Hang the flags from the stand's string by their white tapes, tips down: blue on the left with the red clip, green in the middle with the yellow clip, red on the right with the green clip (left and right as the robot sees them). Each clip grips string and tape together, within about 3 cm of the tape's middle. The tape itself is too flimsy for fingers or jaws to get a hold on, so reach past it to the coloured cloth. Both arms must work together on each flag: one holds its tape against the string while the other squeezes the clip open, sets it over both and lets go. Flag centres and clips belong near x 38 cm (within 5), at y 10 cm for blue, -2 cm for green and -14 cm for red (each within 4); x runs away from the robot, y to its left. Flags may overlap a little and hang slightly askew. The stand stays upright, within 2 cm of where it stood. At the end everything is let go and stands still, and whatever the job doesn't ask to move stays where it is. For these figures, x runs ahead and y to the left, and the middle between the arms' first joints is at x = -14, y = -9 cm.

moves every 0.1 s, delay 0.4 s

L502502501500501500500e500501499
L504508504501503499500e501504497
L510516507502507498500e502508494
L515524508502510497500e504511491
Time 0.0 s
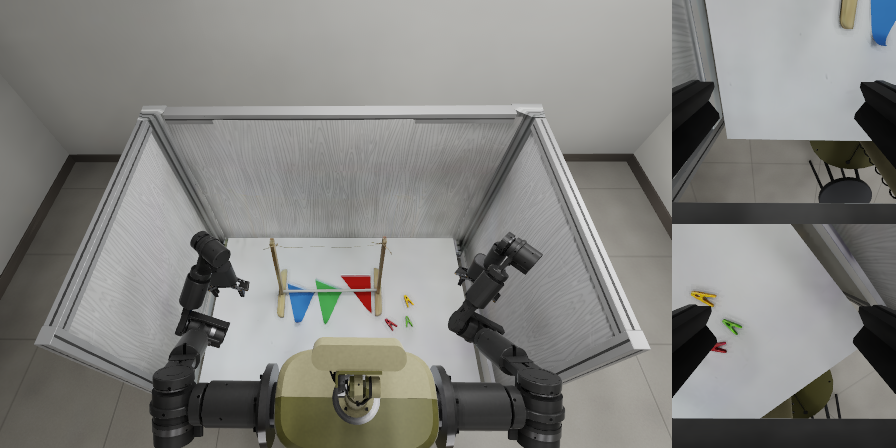C556 R616806378502600501573499432079e591772339 L405808376500600496600500500078e387773337

L520530510502514497500e505514489
L523535511503516497500e506516487
L526539512505518497500e507518484
L528543511506521497500e508519481
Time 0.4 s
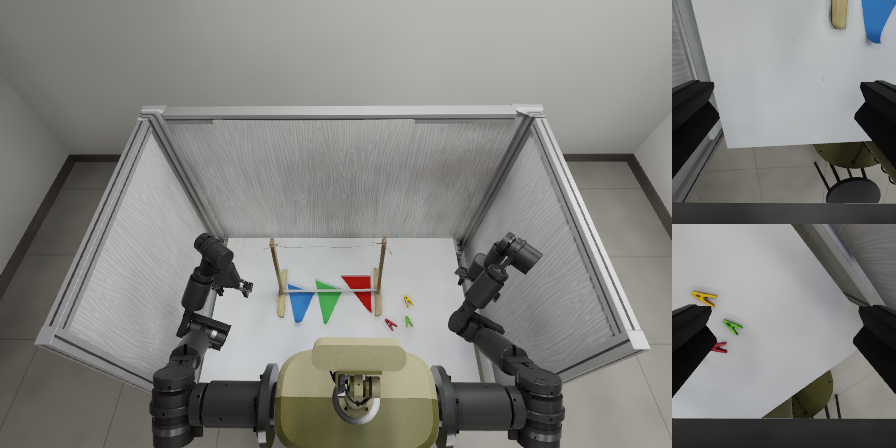C556 R616806378502600501573499432079e591772339 L409813379503600498599497488078e389776335

L529545509506522497500e509519480
L529545508507523497500e509519479
L529545506508524498500e509518478
L530543504508523499500e509517478
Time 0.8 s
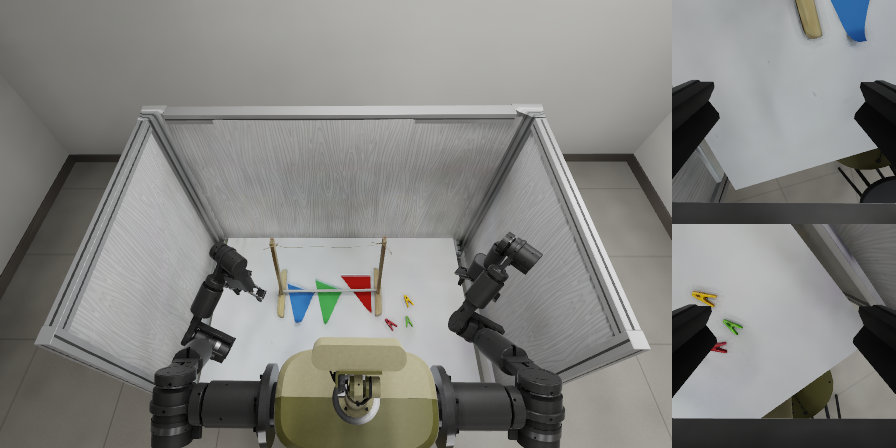C556 R616806378502600501573499432079e591772339 L421829384508600502591494459078e392782329

L529540502508522499500e509515478
L527537500508522500500e508514479
L525532498508520500500e507512480
L522527497507517500500e506510482
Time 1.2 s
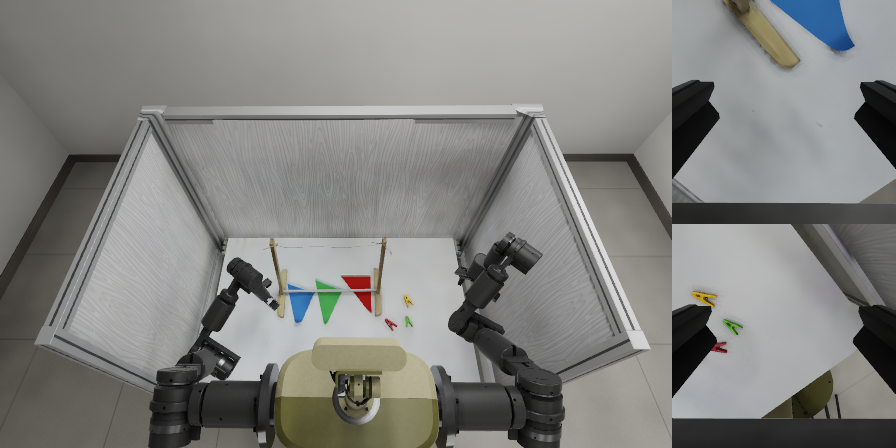C556 R616806378502600501573499432079e591772339 L435847386514599509570497428078e395790320

L517522497506514500500e505508485
L512515498505510500500e503505489
L506509499503505500500e502503493
L501504500e501501498
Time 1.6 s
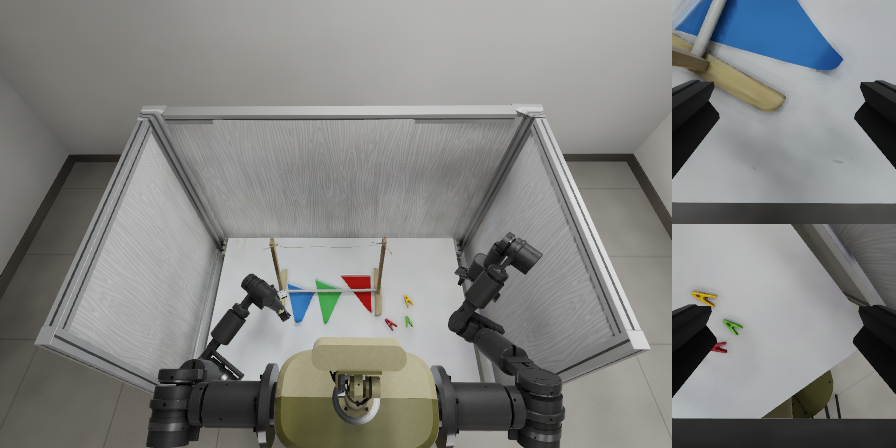C556 R616806378502600501573499432079e591772339 L446861385519597515544506410078e398795313

L498501501
L497500501
L497501501
L497501501
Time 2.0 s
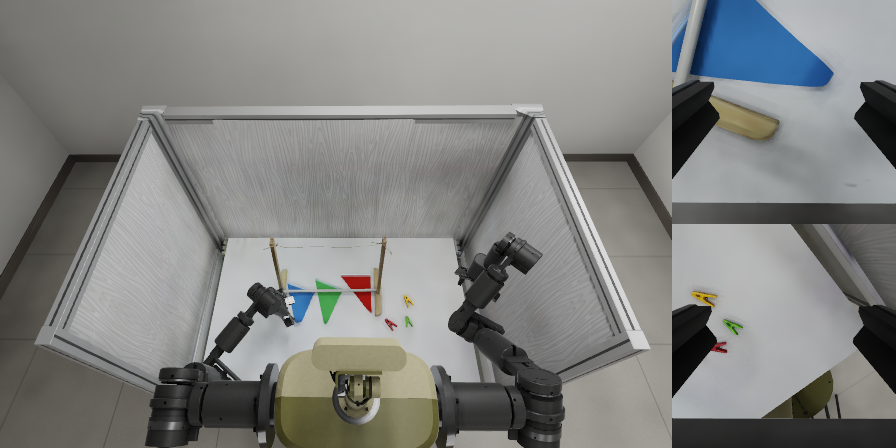C556 R616806378502600501573499432079e591772339 L451865384521596518535510407078e400797309

L498501501
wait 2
L501501503501502501500e501499503
L506504509503510503500e501497509
L511509516506519506500e502494515
L514511522508526508500e502492520
L514513525509529510500e502490522
L511513526510529511500e502489522
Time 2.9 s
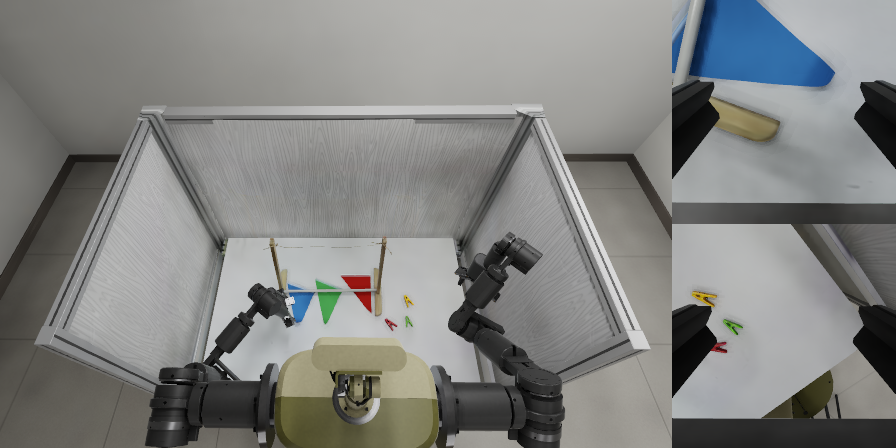C556 R616806378502600501573499432079e591772339 L451866386520596518528512405078e400796311

L508511524509527511500e502490519
L505508519507522509500e502492515
L502505513505513505500e500495509
L501502505502505502500e499498503
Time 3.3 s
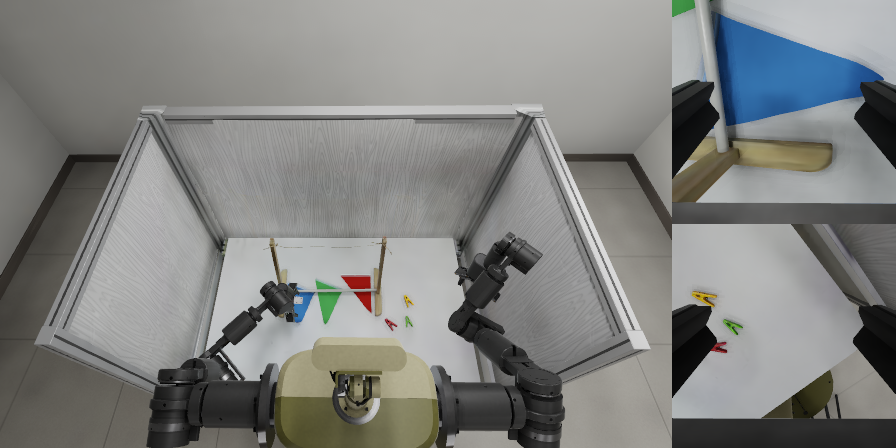C556 R616806378502600501573499432079e591772339 L457872395515596524485526405078e401793318

hold
hold
hold
hold
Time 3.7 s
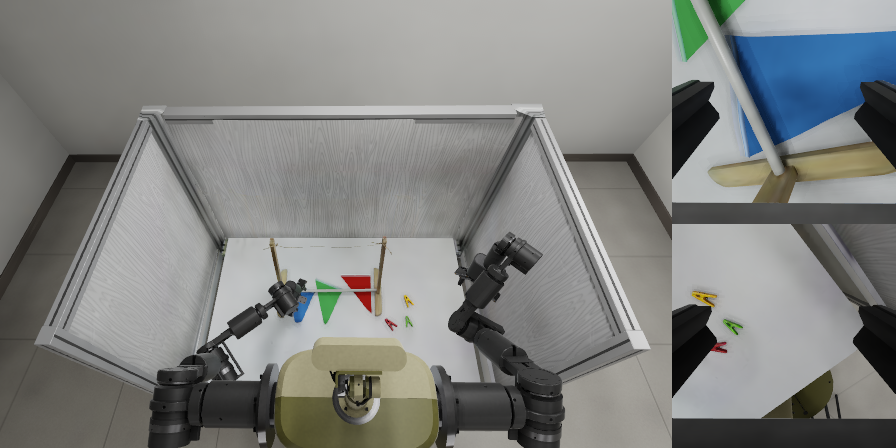C556 R616806378502600501573499432079e591772339 L459874401513595528463531412078e401790323

R500500500500500500467 L500501500500500500460
R500500500500500500467 L500502500500500500460
R500500500500500500474 L500502500500500500460
R500500500500500500494 L500502500500500500477
R500500500500500500506e490496501 L500503500
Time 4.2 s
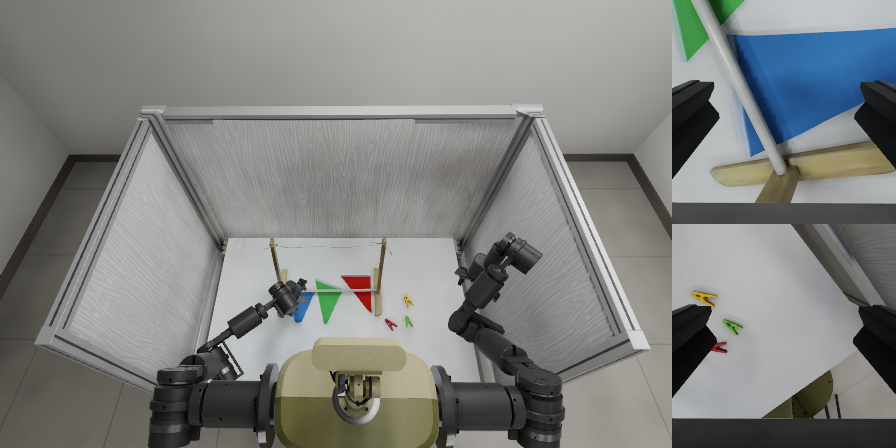C556 R616806378502600501573499432071e591772339 L458874401512595528462531413069e401790323

Re488495501 L500503500
L500502500
L500502500
L500503500
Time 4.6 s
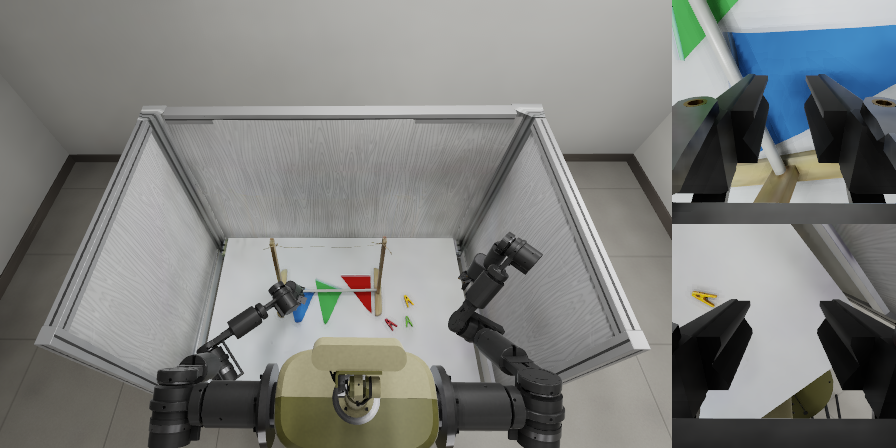C556 R616806378502600501573499432043e591772339 L458875401512595528462531413024e401790323

L501503500
L501502500
Re492496501 L500502500
Re491496501 L500503500
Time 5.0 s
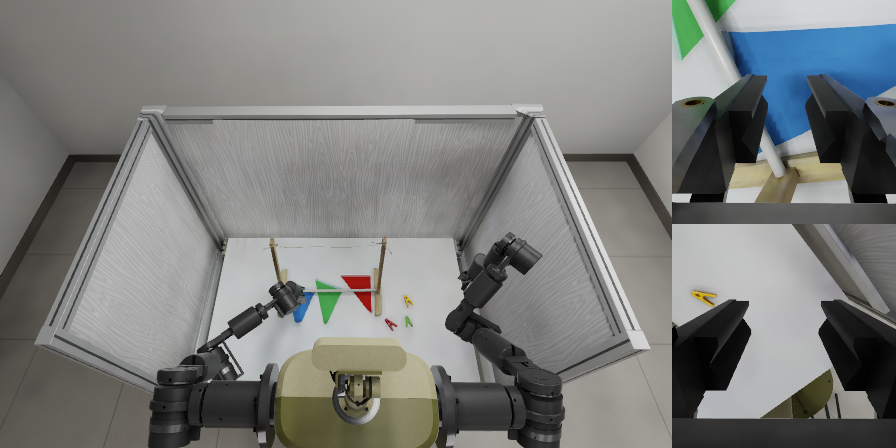C556 R616806378502600501573499432043e589771339 L458876401512595528462531413024e402790323

L500503500
L500502500
L500502500
L500503500
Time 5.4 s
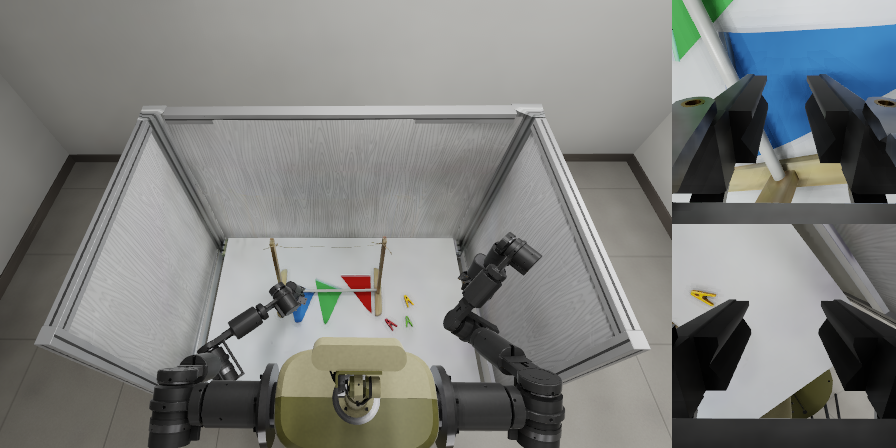C556 R616806378502600501573499432043e587771339 L458877401512595528462531413024e402790323

L500503500
L500502500
L500502500
L500503500
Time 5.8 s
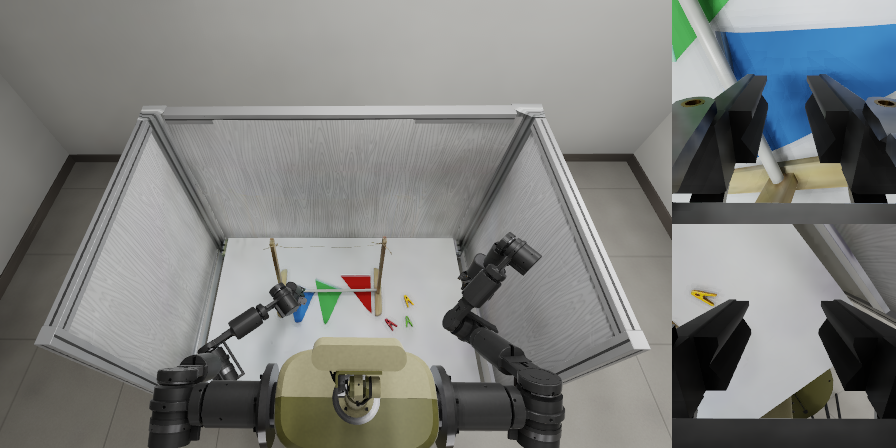C556 R616806378502600501573499432043e587770339 L458878401512595528462531413024e402790323

L501503500
Re495497500 L500502500
Re494497500 L500502500
L500503500
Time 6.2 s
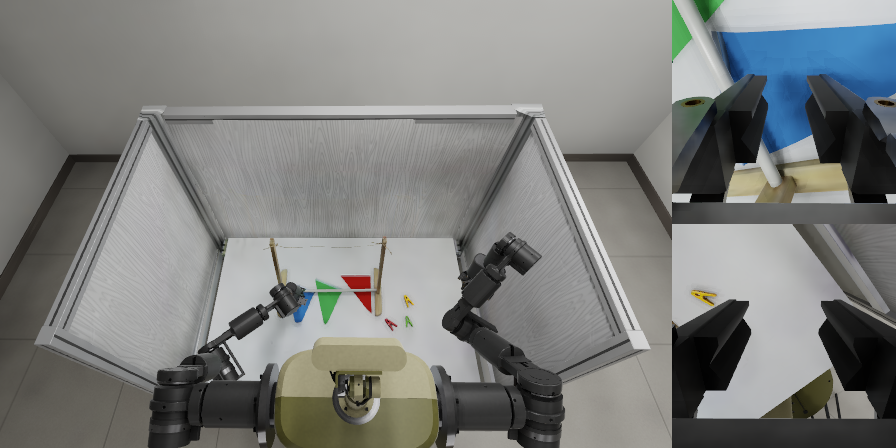C556 R616806378502600501573499432043e586770339 L458879401512595528462531413024e402790323

L500503500
L500502500
L500502500
L500503500
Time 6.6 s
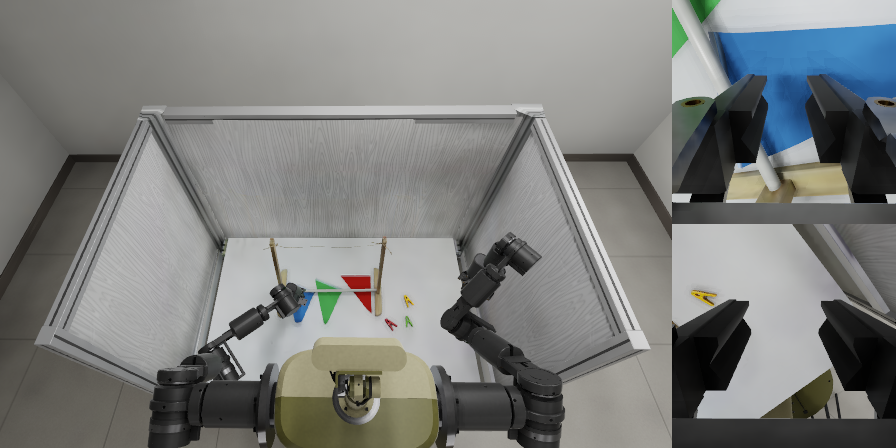C556 R616806378502600501573499432043e585770339 L458880401512595528462531413024e403790323

L500503500
L500502500
L500502500
L500503500
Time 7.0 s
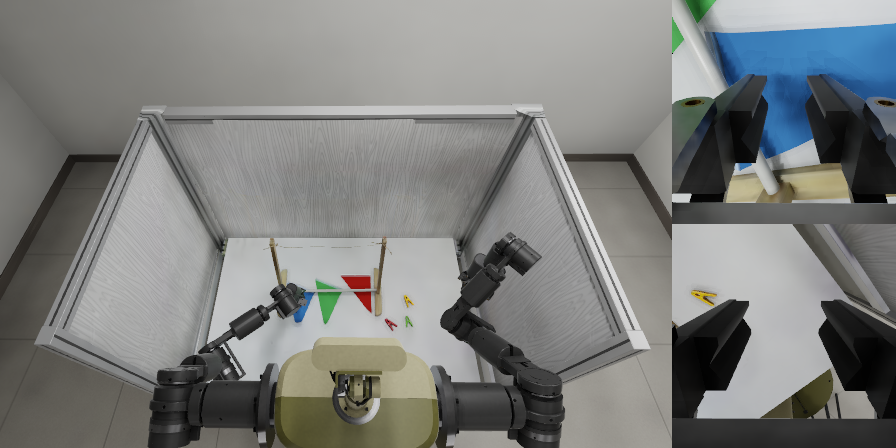C556 R616806378502600501573499432043e585770339 L458881401512595528462531413024e403790323

L501503500
L501502500
L500502500
L500502500
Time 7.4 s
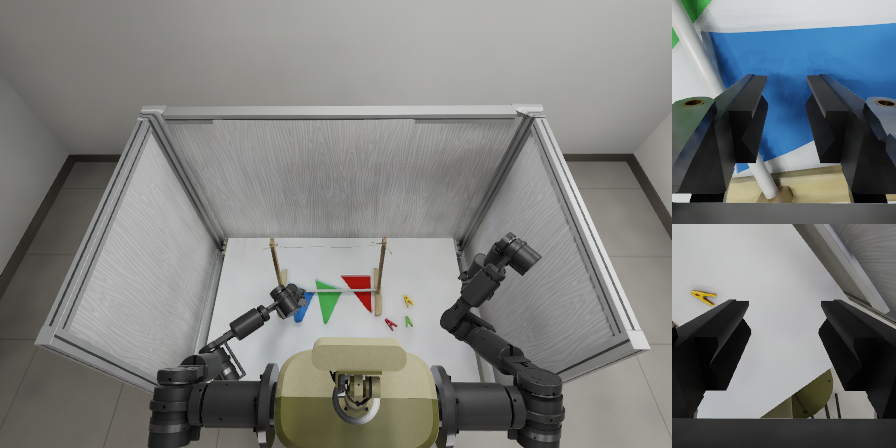C556 R616806378502600501573499432043e585770339 L458882401512595528462531413024e403790323

L500503500
L500503500
L500503500
L500500500
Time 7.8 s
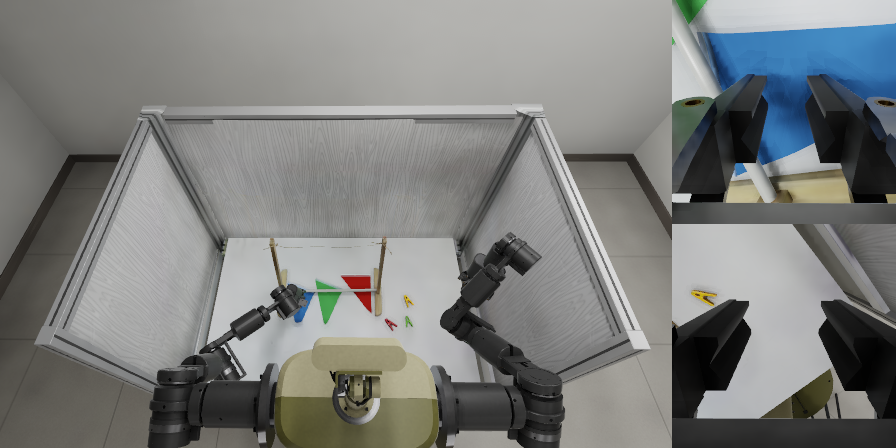C556 R616806378502600501573499432043e585770339 L458883401512595528462531413024e403790323

L500500500
hold
hold
L500500494
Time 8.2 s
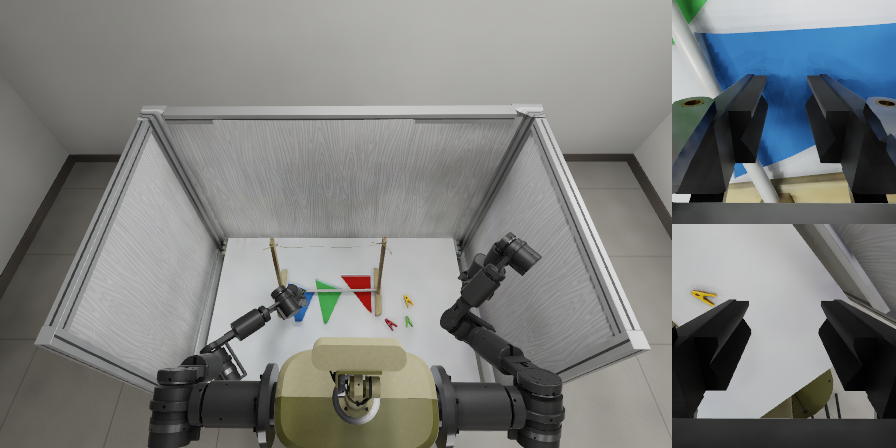C556 R616806378502600501573499432043e585770339 L459883402512595529462531413025e404791322

L500500488
L501502485
L501503485
L501502485
L501502485
L501502487
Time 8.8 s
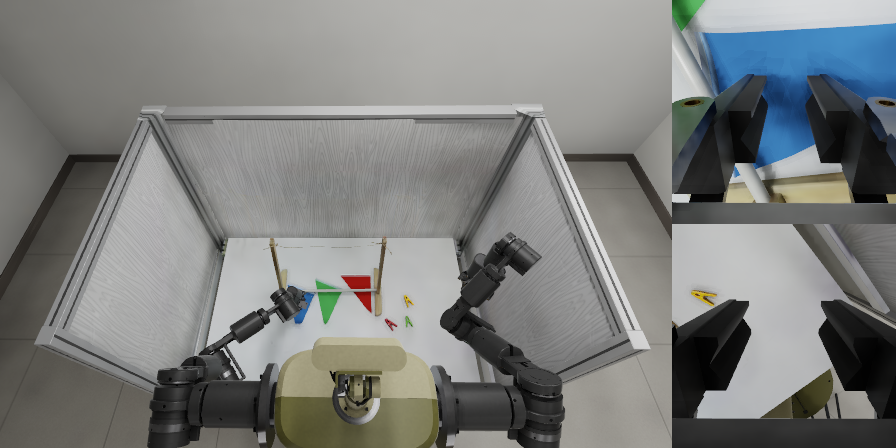C556 R616806378502600501573499432043e585770339 L459883398513595529462532413025e402792320

L500501486
L500501484500499500500e501507485
L500501484e502508484
L501502484
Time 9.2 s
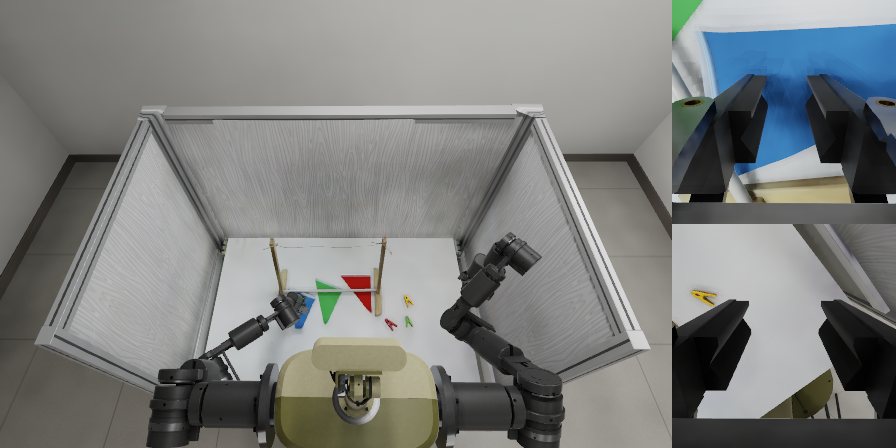C556 R616806378502600501573499432043e585770339 L460883393513595529462532413025e401794315

L502501484
L501501485
L500501486
L500501486499499500500
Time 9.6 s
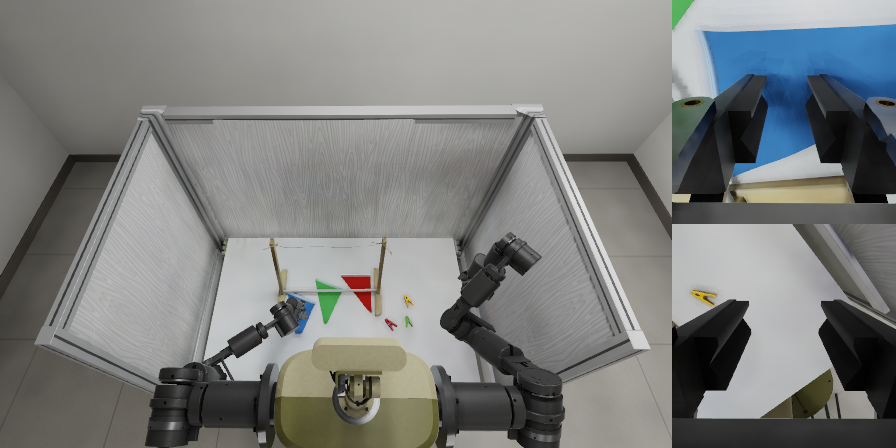C556 R616806378502600501573499432043e585770339 L460883387513595530463532413025e400797310

L501501485
L501501484e504506483
L501501484e504506482
L501502484
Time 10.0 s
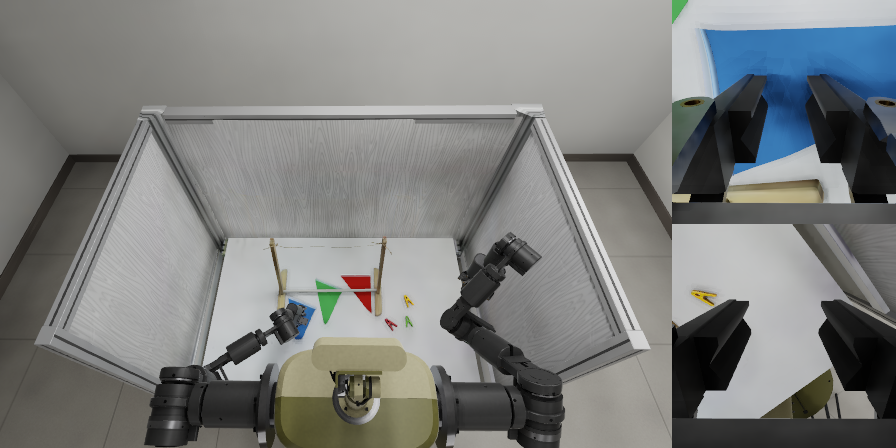C556 R616806378502600501573499432043e585770339 L460883382512595530463532413025e400798305

L501501485
L501501486
L501501485
L500501485
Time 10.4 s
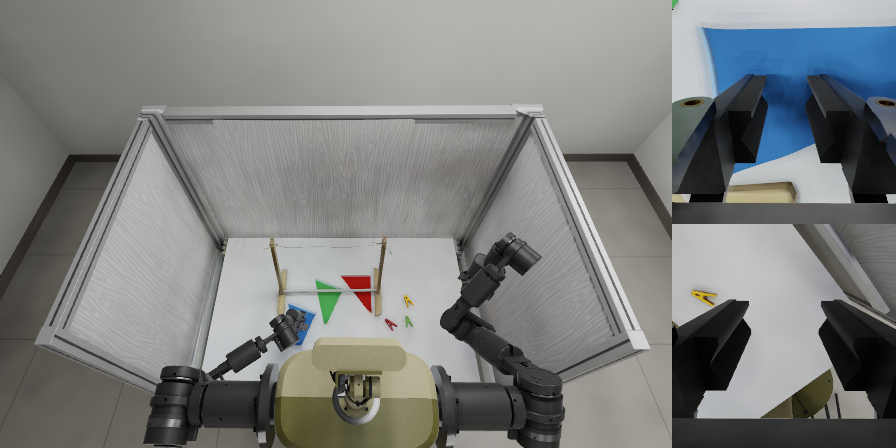C556 R616806378502600501573499432043e585770339 L460883376512595530463532413025e400800300

L500501484500499500500e504504482
L501501484e506504481
L501501483
L501501484
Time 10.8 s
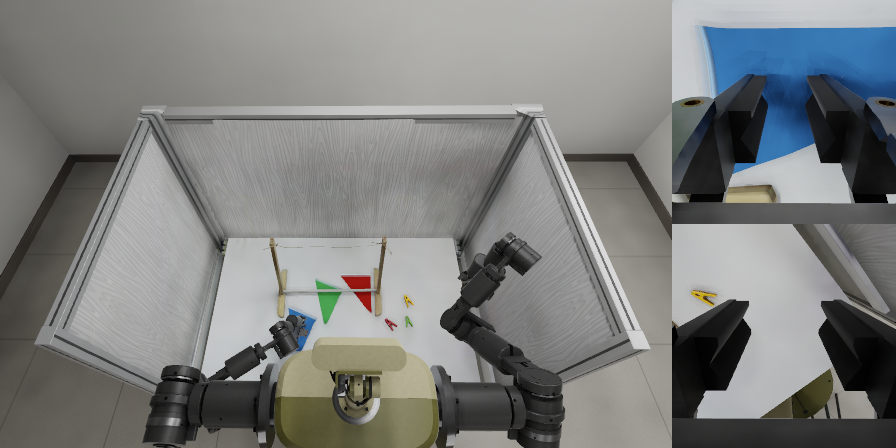C556 R616806378502600501573499432043e585769339 L461883370512595529464532413025e400801295

L501501486
L499493496
L496485505e504500500
L491481515494499502500e511498523
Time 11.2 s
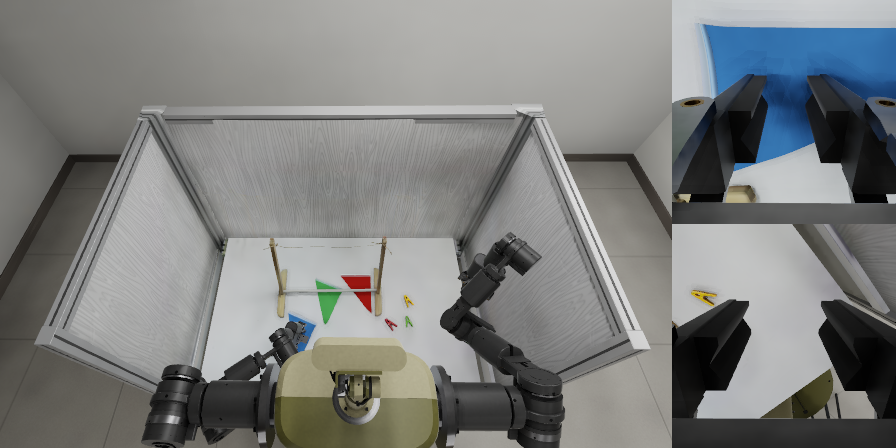C556 R616806378502600501573499432043e585769339 L461883364512595530464532412025e400802289

L488480523489499504500
L488478528487500505500
L489478528487500505500
L489477529488499504500
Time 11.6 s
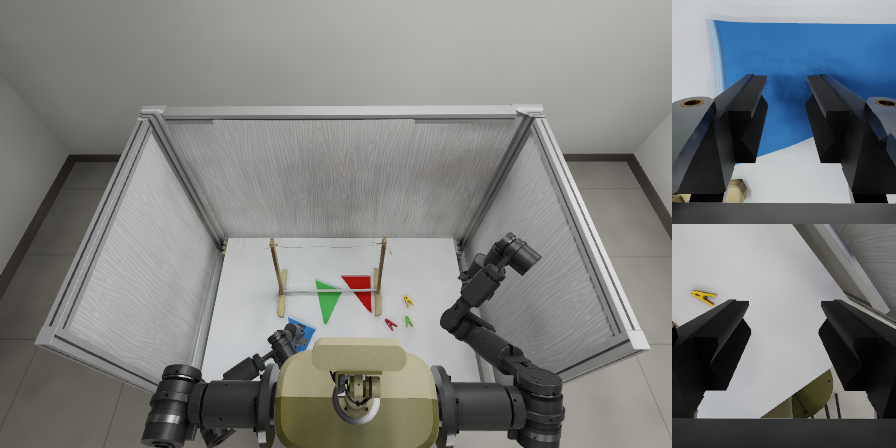C556 R616806378502600501573499432043e585769339 L458879364510596525464527411025e402801293

L488477528488499504500
L494486517493500502500
L500495506
hold
